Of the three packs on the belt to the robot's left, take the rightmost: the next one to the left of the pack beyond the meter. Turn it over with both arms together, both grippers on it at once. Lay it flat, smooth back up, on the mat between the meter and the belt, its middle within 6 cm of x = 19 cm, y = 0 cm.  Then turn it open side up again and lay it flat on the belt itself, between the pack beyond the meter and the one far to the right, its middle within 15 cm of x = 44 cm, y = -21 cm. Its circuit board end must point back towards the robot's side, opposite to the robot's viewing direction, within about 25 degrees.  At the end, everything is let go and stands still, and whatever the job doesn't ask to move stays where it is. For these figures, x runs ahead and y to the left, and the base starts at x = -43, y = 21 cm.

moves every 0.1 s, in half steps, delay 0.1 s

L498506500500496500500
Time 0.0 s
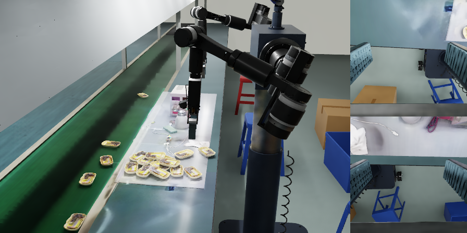C520 R536638784504600498510502599086 L516635567497600499507502600086 E500547

L496510500500492500500
L490530501500476500500
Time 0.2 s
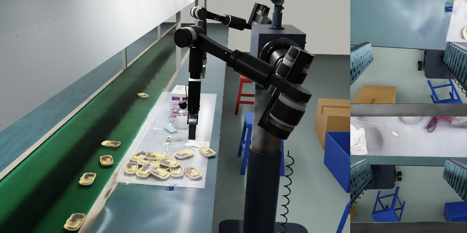C520 R536638784504600498510502599086 L516636567497600499505501600085 E500547

L482552501500462500500
L474578502500446500500
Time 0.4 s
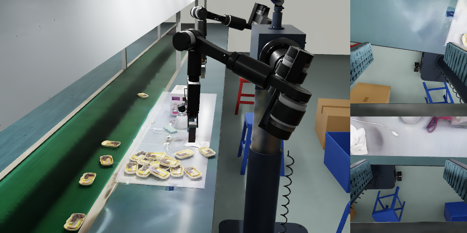C520 R536638784504600498510502599086 L514641567497600499490501599085 E500547

L466594502500432500500
L464602503502428500500
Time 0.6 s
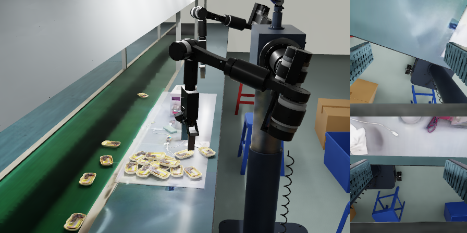C520 R536638784504600498510502599086 L510651567498600498464501593085 E500547

L464604503502428500500
L466604502500428500500
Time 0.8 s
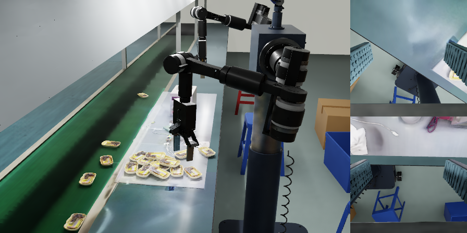C520 R536638784504600498510502599086 L506662567498600498439500579085 E500547

L466602504500430500500
L472584504502444500500
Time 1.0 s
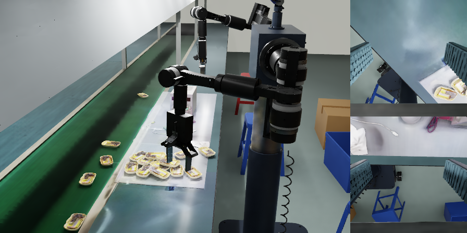C520 R536638784504600498510502599086 L502673568498600498420500560085 E500547

L478566504502456500500
L486538501500472500500
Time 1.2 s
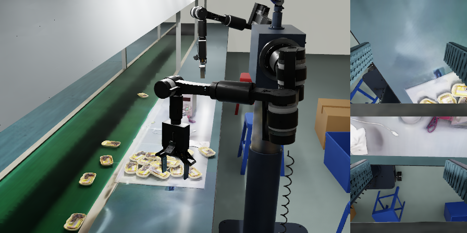C520 R536638784504600498510502599086 L499680568499600499411499545085 E500547

L494518500500488498500
L498506502
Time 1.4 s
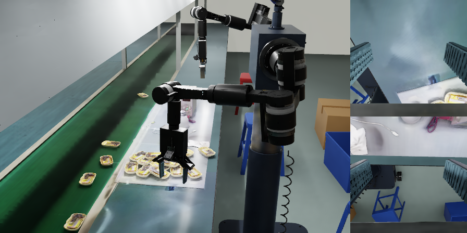C520 R536638784504600498510502599086 L498682568499600498409500541085 E500547

hold
hold
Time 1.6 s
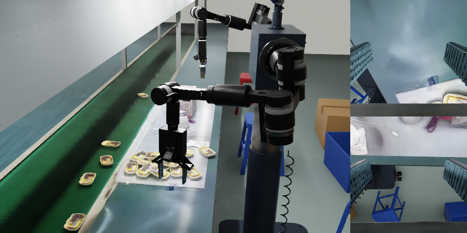C520 R536638784504600498510502599086 L498682568499600498409500541085 E500547

hold
B503497496
B507493491
B510490487
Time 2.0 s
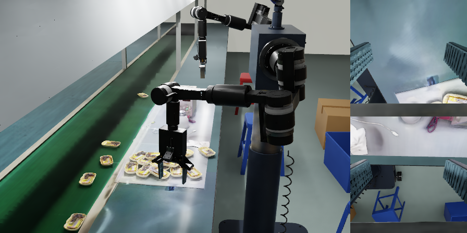C520 R536638785504600498511502599086 L497682569499600498409500541085 E500547

B512487485
B513487483
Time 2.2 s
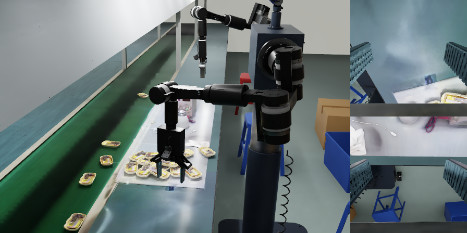C520 R537638787504600498512502599086 L495682572499600498409500542085 E500547

B513487483
B514487482
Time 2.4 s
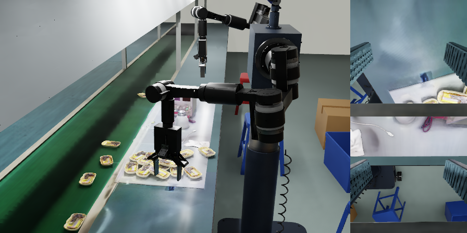C520 R537638790504600498513502599086 L492682576499600499410500543085 E500547

B514487482
B514486483
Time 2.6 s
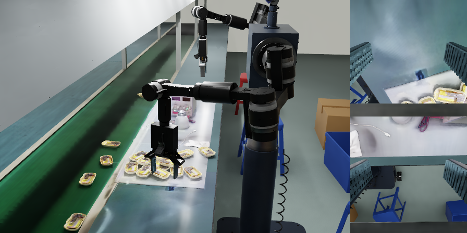C520 R537638793504600498515502599086 L489682580499600499411500545085 E500547

B514486483
B513486483
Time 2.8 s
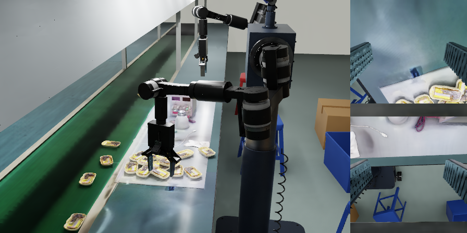C520 R538638797504600498517502599086 L486682584499600499411500546085 E500547

B513487483
B513487482
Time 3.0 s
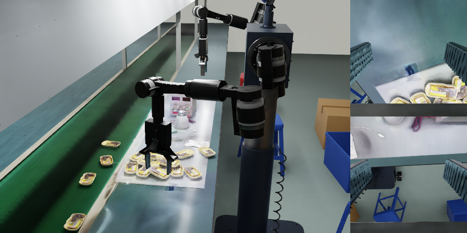C520 R539638801504600497519502598086 L482682589499600499412500548085 E500547

B514487482
B514487483
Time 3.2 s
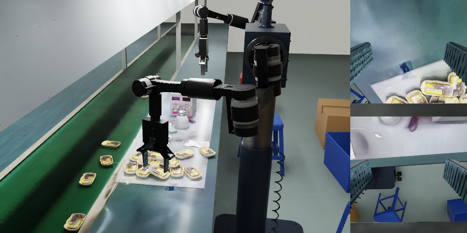C520 R539638803504600497520502598086 L480682592499600499413500549085 E500547

B514487482
B514487483
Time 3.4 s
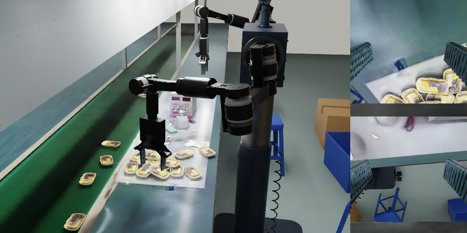C520 R540638806504600497522502598086 L477682596499600499414500551085 E500547

B513487483
B513487483
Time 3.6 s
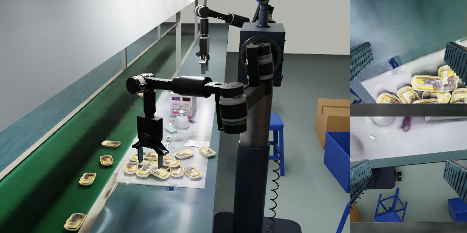C520 R541638810504600497524502597086 L473682602499600499415500552085 E500547

B513487483
B514487483
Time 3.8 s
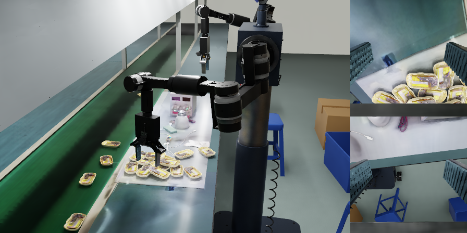C520 R541638812503600497525502597086 L471682605499600499416500553085 E500547

B514487482
B514486482
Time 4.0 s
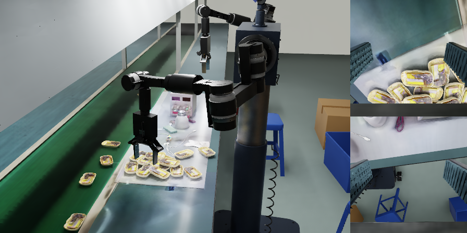C520 R542638815503600497527502596086 L469682609499600499416500555085 E500547

B514486482
B513486483
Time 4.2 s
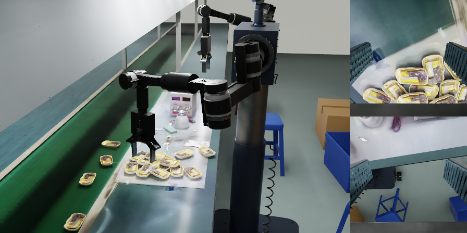C520 R543638819503600497528502596086 L466682614499600499417500556085 E500547

B513487483
B513487483
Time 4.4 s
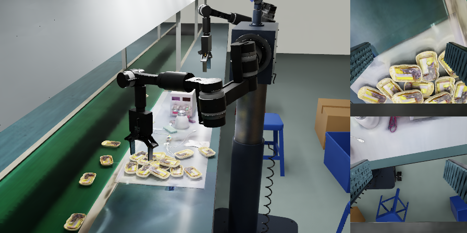C520 R544638822503600497530502595086 L463682618499600499418500558085 E500547

B514487483
B514487483
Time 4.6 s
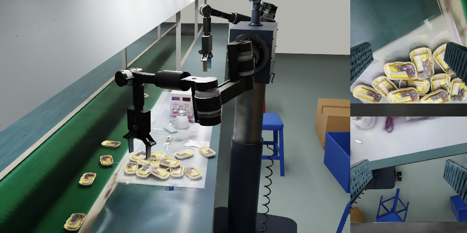C520 R545638825503600497531502595086 L461682622499600499419500559085 E500547

B514487482
B514487482
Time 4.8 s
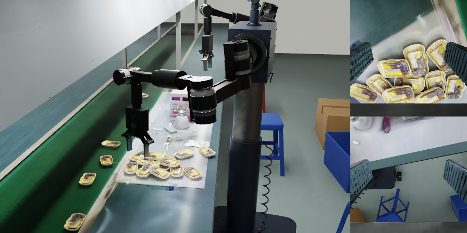C520 R546638828503600497533502594086 L459682627499600499420500560085 E500547

B514487482
B514487483
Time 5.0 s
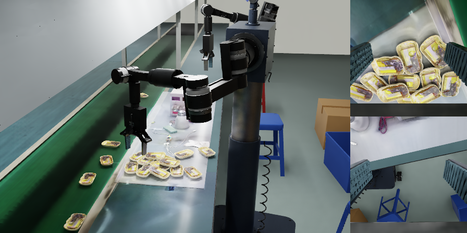C520 R547638831503600497535502594086 L456682632499600499421500562085 E500547

B513487483
B513487483
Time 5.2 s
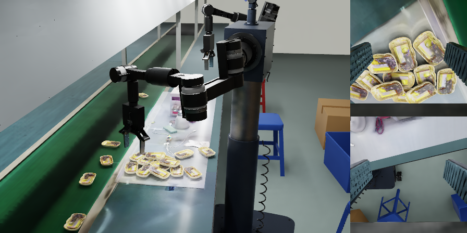C520 R548638835503600497537502593086 L454682637499600499423500563085 E500547

B510491488
B507494492
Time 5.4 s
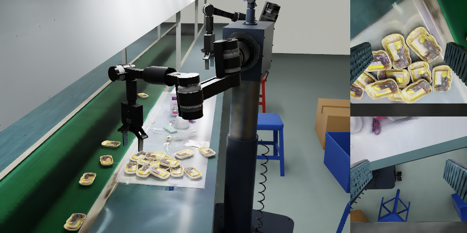C520 R549638837503600497538502593086 L452682641499600499423500564085 E500547

hold
hold
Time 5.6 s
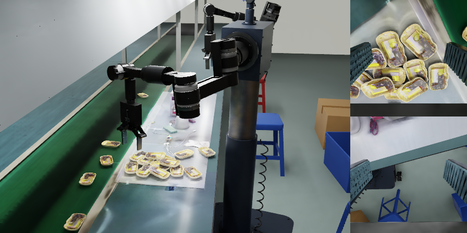C520 R550638838503600497539502592086 L451682643499600499424500565085 E500547

hold
hold
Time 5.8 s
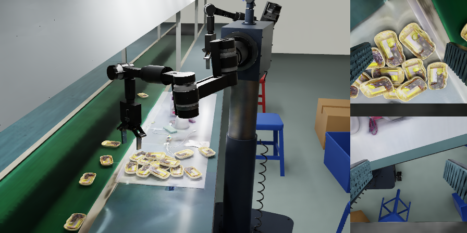C520 R550638838503600497539502592086 L451682643499600499424500565085 E500547

hold
L497502503500496500500
L493504505500494500500
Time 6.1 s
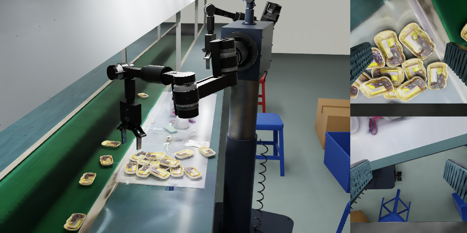C520 R550638838503600497539502592086 L451682643499600499423500564085 E500547

L478512521501476502500
L462520536501460502500
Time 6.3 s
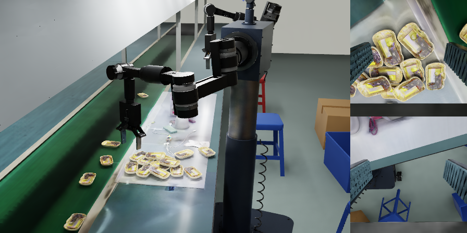C520 R550638838503600497539502592086 L448684646499600499416499554085 E500547

L446528555500444500500
L434532568502430499500
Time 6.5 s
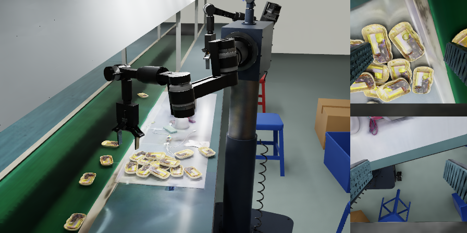C520 R550638838503600497538502592086 L444686649499600499407499538085 E500547

L430530574502428499500
L429526572502428499500
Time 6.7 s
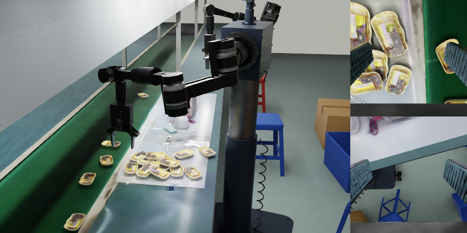C520 R550638838503600497538502592086 L435689656499600499401499510085 E500547

L428524564502442499500
L428522553500454500500
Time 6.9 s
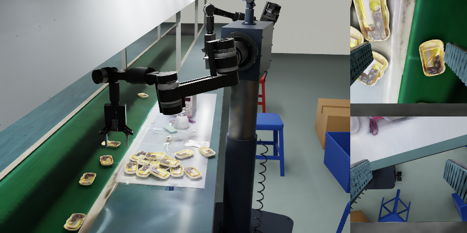C520 R550638838503600497538502592086 L428692663499600499401499487085 E500547

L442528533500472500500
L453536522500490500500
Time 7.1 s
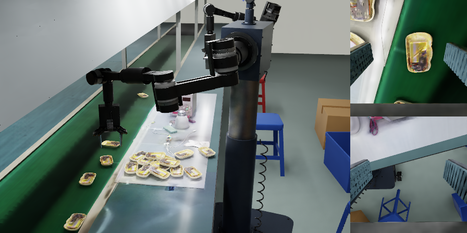C520 R550638838503600497538502592086 L421694668499600499403499475085 E500547

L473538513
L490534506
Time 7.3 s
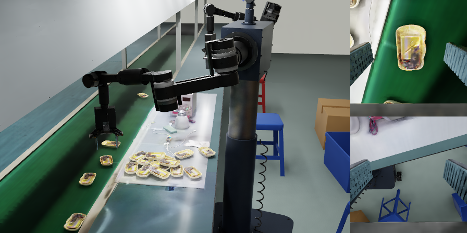C520 R550638838503600497539502592086 L417698669499600499404499474085 E500547

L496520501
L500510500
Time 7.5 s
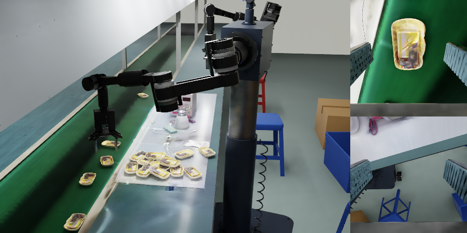C520 R550638838503600497539502592086 L417701669500600499404499474085 E500547

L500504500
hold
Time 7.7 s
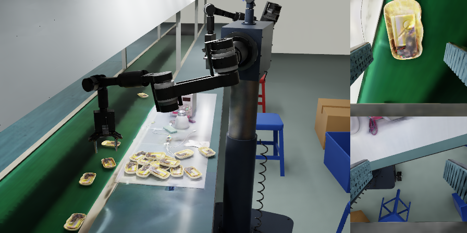C520 R550638838503600497539502592086 L417701669500600499404499474085 E500547

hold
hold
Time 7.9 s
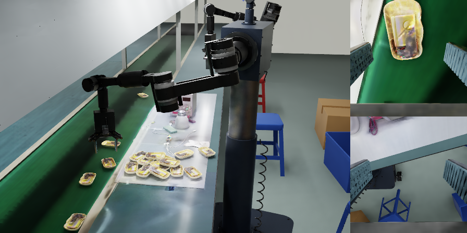C520 R550638838503600497539502592086 L417701669500600499404499474085 E500547

L502500499
L503500497502498499500
L506500487502494499500
L509502479500492500500
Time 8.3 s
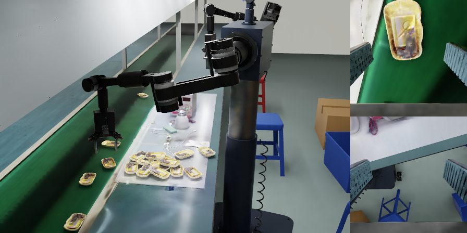C520 R550638838503600497539502592086 L417701668500600500404500472085 E500547

L511504474500490500500
L514506471502488499500
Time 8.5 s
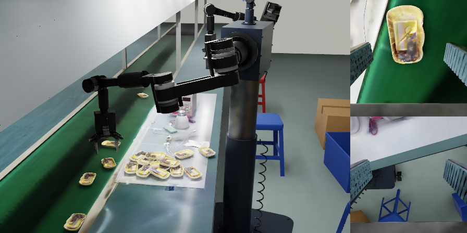C520 R550638838503600497539502592086 L419701666500600500405500468085 E500547

L510516475502492499495
L508526482500494500495
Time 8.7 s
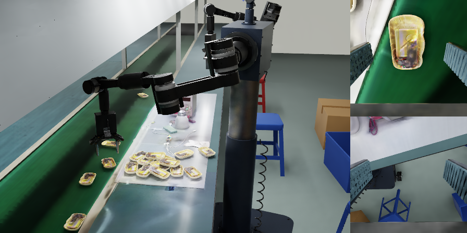C520 R550638838503600497539502592086 L420704662500600501407500464083 E500547

L505536492500496500495
L503542497
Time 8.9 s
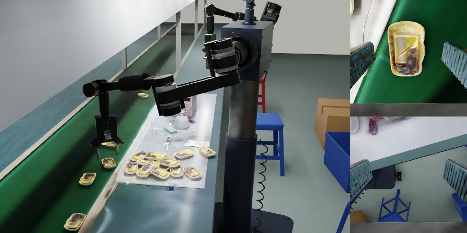C520 R550638838503600497539502592086 L420708662500600501407500463080 E500547

L502536499
L503532501
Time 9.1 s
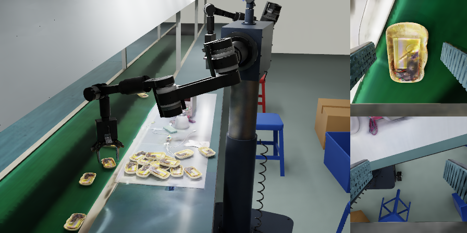C520 R550638838503600497539502592086 L420711661500600501407500463080 E500547

L501520502500500500495
L500508500500500500495
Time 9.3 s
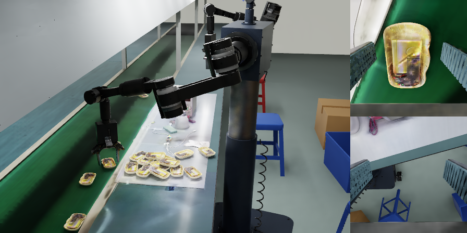C520 R550638838503600497539502592086 L421713662500600501407500463079 E500547

L500504500500500500495
L500502500500500500491
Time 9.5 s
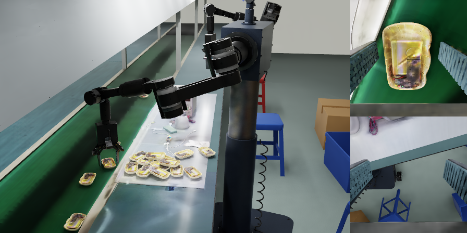C520 R550638838503600497539502592086 L420713662500600501407500463073 E500547

L500500500500500500491
L502500499500500500491
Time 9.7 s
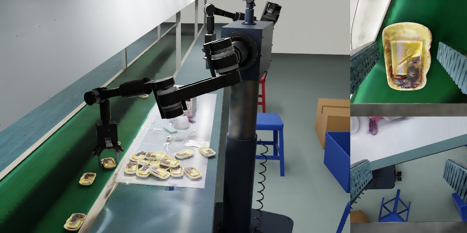C520 R550638838503600497539502592086 L420713662500600501407500463064 E500547

L502500499500500500491
L500500500500500500491
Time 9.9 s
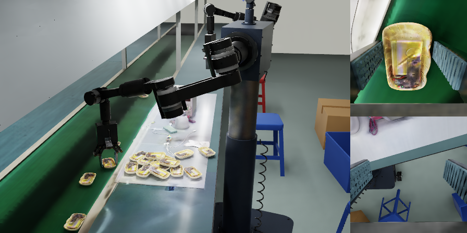C520 R550638838503600497539502592086 L420713662500600501407500463061 E500547

L500500500500500500491
L500500500500500500491
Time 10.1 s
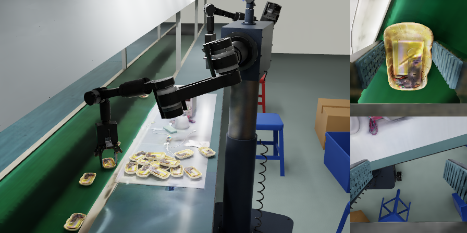C520 R550638838503600497539502592086 L420713662500600501407500463059 E500547

L500502500500500500495
R498502494 L500494500500500500495
